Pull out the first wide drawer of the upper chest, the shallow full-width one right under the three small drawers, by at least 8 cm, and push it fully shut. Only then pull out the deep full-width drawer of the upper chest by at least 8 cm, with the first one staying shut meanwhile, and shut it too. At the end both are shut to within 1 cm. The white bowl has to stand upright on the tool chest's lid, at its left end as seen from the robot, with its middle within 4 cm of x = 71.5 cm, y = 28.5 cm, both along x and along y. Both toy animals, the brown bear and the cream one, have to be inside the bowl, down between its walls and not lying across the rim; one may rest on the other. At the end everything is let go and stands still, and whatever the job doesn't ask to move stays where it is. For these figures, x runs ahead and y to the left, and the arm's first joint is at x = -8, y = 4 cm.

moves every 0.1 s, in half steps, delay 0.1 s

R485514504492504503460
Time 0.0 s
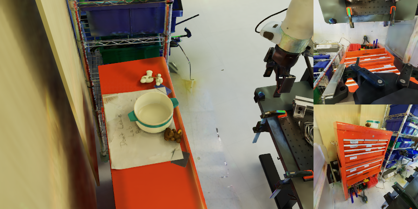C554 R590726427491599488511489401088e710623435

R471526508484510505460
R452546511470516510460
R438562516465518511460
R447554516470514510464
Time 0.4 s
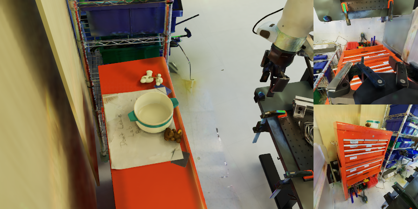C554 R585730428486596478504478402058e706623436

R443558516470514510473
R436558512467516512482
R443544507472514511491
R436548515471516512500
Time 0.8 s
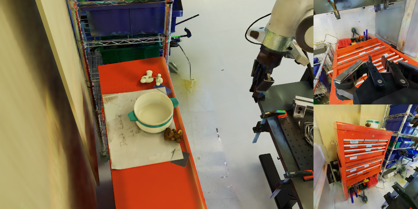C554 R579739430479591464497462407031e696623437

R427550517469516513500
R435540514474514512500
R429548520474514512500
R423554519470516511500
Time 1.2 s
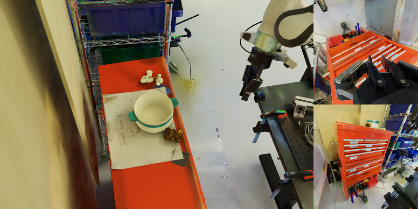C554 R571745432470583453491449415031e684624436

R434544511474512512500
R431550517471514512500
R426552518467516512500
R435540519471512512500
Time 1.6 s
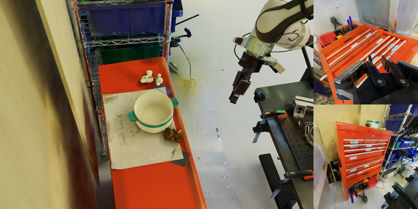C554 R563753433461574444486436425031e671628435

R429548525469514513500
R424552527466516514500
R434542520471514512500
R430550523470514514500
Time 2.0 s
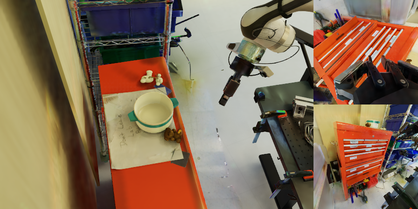C554 R555760436453562437484424437031e659634436

R425554520468516515500
R434544516473514513500
R429552520470516514500
R425554520465518516500
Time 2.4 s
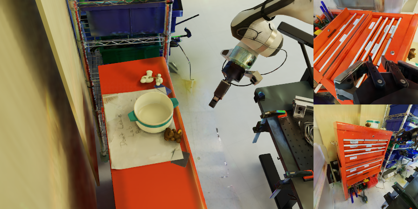C554 R547767438444550434483415450031e647643439

R436542517470514514500
R432550519468516515500
R425552520465518516500
R436538517472516515500
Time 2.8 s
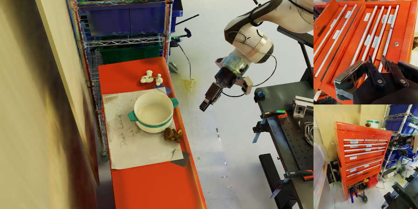C554 R539773440436536432484407467031e638653443

R437538513472516515500
R438532511472514515500
R438526507472514515500
R451520509478512512500
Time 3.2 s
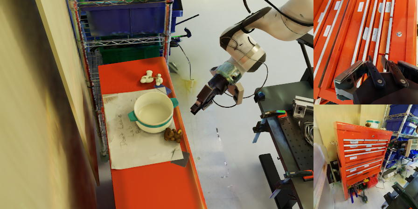C554 R531779441429523434487403481031e632662447

R456514507481510511500
R460506504482510509500
R462502503482510509500
R465500503483510507500
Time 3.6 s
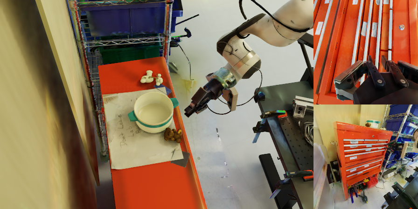C554 R526781441425516435489401488031e629669450

R470502503483508507500
R471502503483508507500
R470502505484508505500
R475500505486508506500
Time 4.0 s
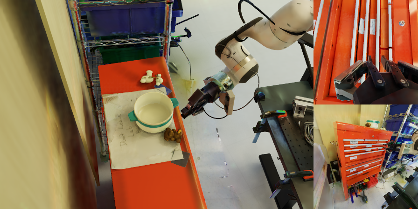C554 R523782440423510437491401494031e628672451

R481498506489506504500
R486496506490504502500
R489494508492502503500
R491494509492502503500
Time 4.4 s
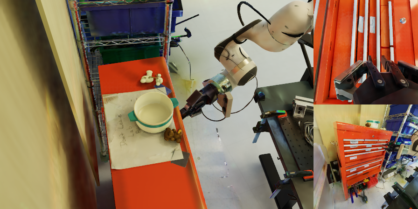C554 R522783440422509438492400496031e627674451

R492494507493502501500
R495498506493502501500
R496500503
hold
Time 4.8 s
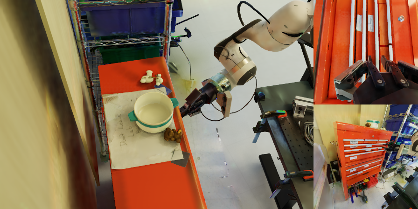C554 R521782441421506438493400499031e627675452

hold
hold
hold
hold
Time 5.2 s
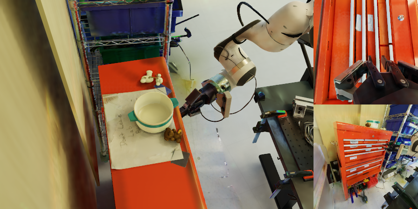C554 R521782441421505438493400500031e627675453

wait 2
R493490492
R486480484
R473480482
R471484483
R474492489
R477500493504500496500
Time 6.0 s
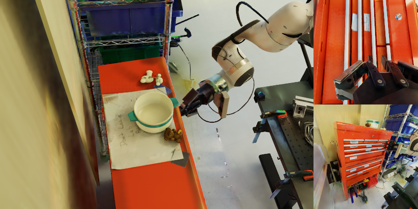C554 R517779439422503438495400501031e627675452

R479506494504502496500
R476510495504502496500
R480512495504502496500
R479514494505500494500
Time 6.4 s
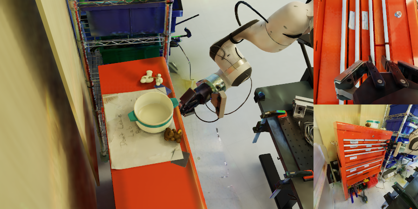C554 R515778438421503438495400501031e626676451

R479514494505500494500
R480514495504500496500
R485514495504500496500
R491516495504500496500
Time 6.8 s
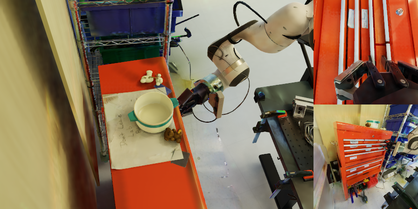C554 R512778438422503438495400501031e626676451

R493516496504502496500
R495514497504502496500
R495514497504502496500
R496510496
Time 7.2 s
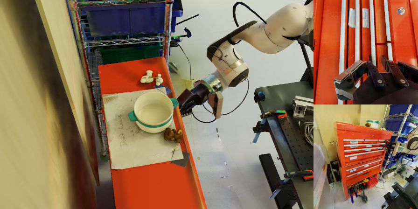C554 R512779438421504439494400501031e626677451

R497506496
hold
hold
hold
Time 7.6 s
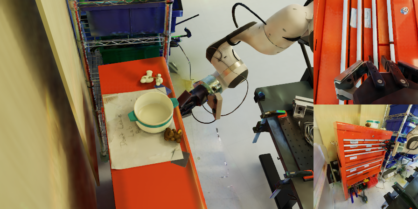C554 R512780437421506439493400499031e626677450

hold
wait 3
R501500503500500500469
R501500503500498500469
R500500500500498500472
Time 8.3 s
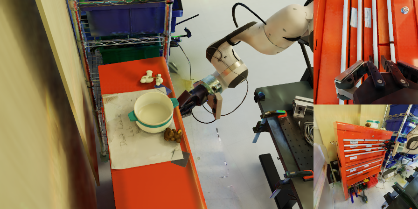C554 R512780437421506439493400499019e626677450

R500498500500498500481
R501498498500498500488
R501498498500498500488
R501498498500498500488
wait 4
R520498501
R539498502
R568498507
R598498514
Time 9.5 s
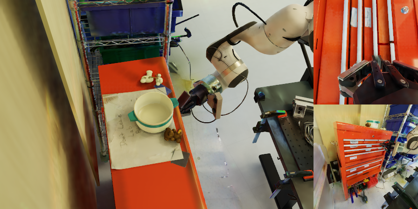C554 R512780438421506439493400499012e626676451

R602498516
R614498517
R622498519
R611498516
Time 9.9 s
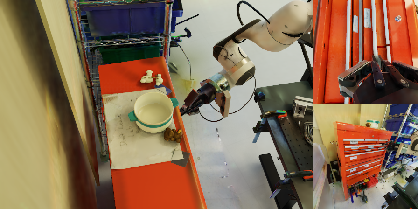C554 R523780440422505437493400501012e628673452

R610498517
R606498516
R586498512
R565498508
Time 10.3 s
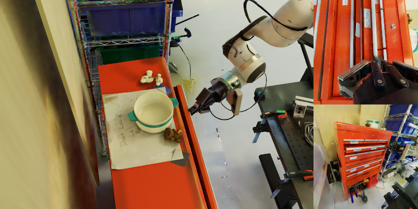C554 R533780442422505437493400501012e630670454

R524498501
R490498493
R457498487
R427498481
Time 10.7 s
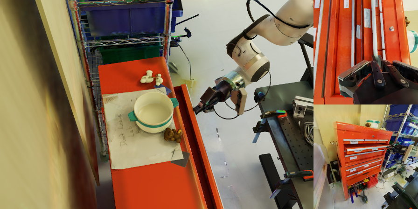C554 R535780442422505437493400501012e630669454

R414498479
R402498477
R395498476
R403498478
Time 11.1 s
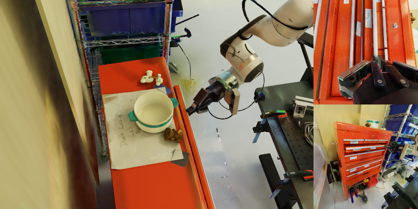C554 R526780440423508437492400498012e629671453

R412498478498506504490
R427498481496506503490
R437498484496506503490
R445498485496504503490
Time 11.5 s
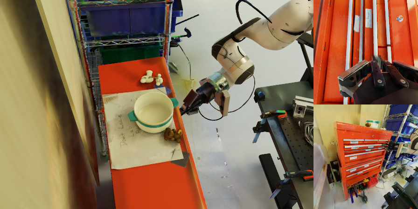C554 R518780439423508437492400498012e627674452

R449498485496504503490
R453498487496506503490
R455498486496506503490
R457498487496506503490
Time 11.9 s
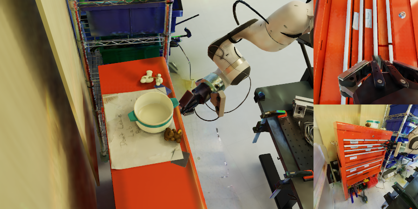C554 R514780438423507437492400498012e626676452

R457498487497506501490
R459498488497506501490
R461498489497506501490
R471498490497506501490
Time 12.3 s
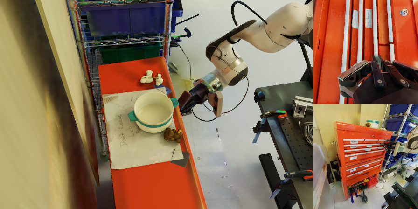C554 R512780438423507437492400498012e626677451

R479498492497506501490
R489498495497506501490
R494498495497506501490
R494498495497506501490
R494498495497506501490
R492498494497506501490
R492498494497506501490
R494498495497506501490
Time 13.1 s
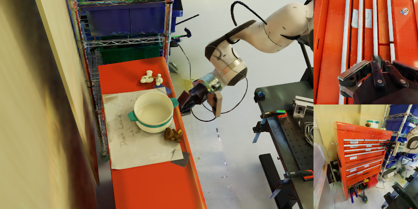C554 R512780438423507437492400498012e626677451

R494498495
R496498496
R496498496
R502496496501502503519
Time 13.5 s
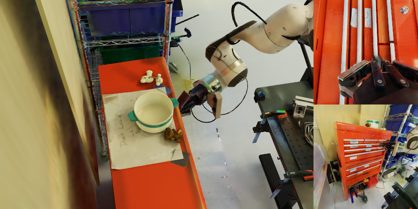C554 R512780438422507438492400499012e626677451

R508494497501502503519
R508494497501500503519
R510496498502500501511
R521498506
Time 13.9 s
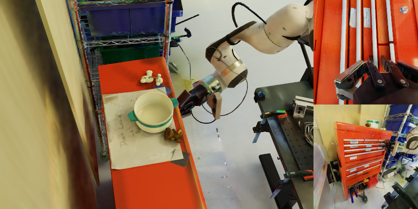C554 R511779437421506439492400501031e626677451

R532500512
R554500516
R573498519
R580498518
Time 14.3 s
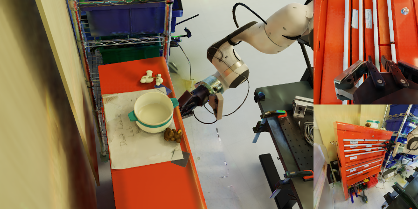C554 R515781438421507439491400500031e626676452

R581500516
R569526510504496497500
R555550506505494494500
R540544500504492496500
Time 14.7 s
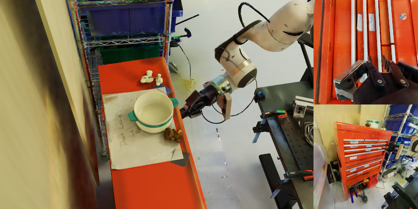C554 R523785441419508441489401501031e627675454

R524558497504492496500
R513566497505492494500
R505572498505492494500
R500566500507492495500
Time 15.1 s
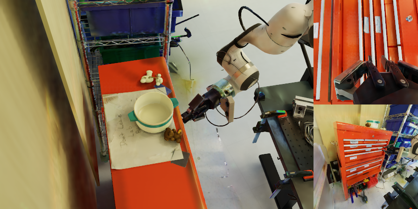C554 R525792440420511441486401501031e626678454

R490558497507492495500
R485548495506492496500
R481542493506492496500
R483536494504492496500
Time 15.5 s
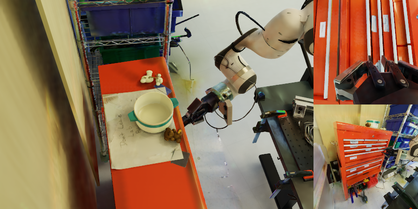C554 R523798440420513441485401499031e625682454

R487532495503492495500
R486528497502494496500
R484524496502494496500
R482522495500494496500
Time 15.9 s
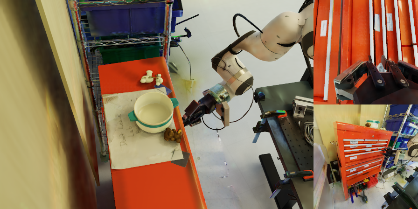C554 R521800439421514441485401498031e624684453

R484520496500494496500
R490520497500494496500
R495518497502494496500
R498518499502494496500
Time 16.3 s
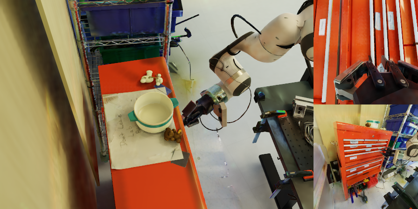C554 R519800439421514440485401498031e624686453

R501518498500494496500
R503516499500494496500
R503512499
R502506501
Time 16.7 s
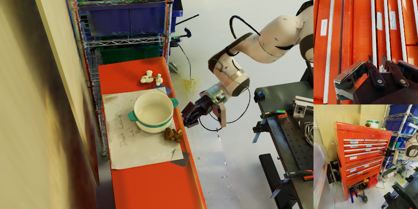C554 R519802439422515439483401498031e623687453

hold
hold
hold
hold
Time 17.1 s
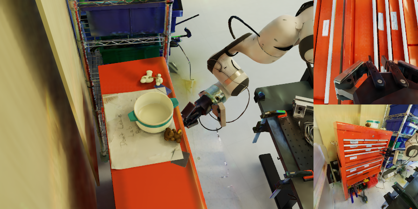C554 R519802439423515438483402497031e623688453

R503498499
R504498497
R504498497
R504498497
R504498497
R504498497
R503498499
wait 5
R500496500
R500496500
R490496497
R479496496
R479496496
R472496497
R468500497
R467502499
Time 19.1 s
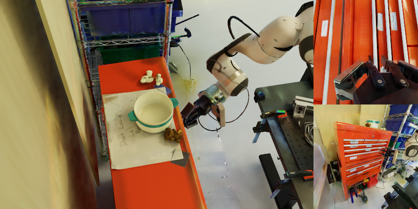C554 R518802438423515438483401497031e623688453

R467506499
R467510499
R466514501
R466516501
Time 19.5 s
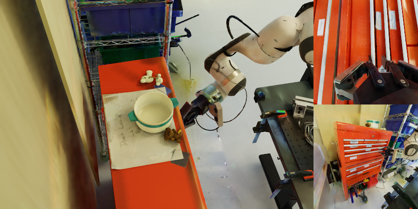C554 R515800437423515438483401497031e623688452

R470516501
R477518502
R480518503
R482518504
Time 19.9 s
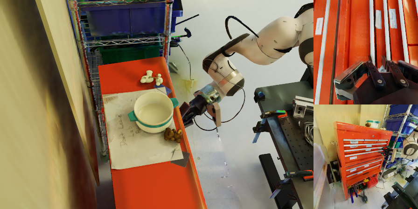C554 R514800437423515437483401497031e623689451

R482516504
R483514503
R487508503
R492504503
